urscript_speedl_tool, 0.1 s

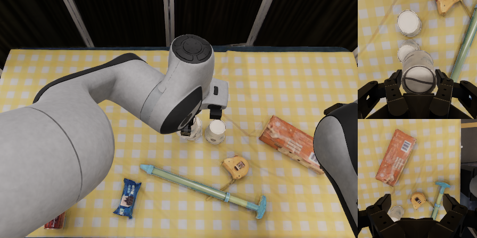R 330 577 158, 0 100 -1, -11 -1 -99, 85. L 23 692 272, 0 100 -1, -10 -1 -99, 56. Camera 872, 0 93 37, 100 0 0

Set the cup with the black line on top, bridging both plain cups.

speedl(in_tool([0.000, 0.000, 0.000, 0.00, 0.00, 0.00]), a=5) # right
rq_move(0) # right
speedl(in_tool([0.076, -0.032, 0.002, 0.00, 0.00, 0.00]), a=5) # left
rq_move(88) # left
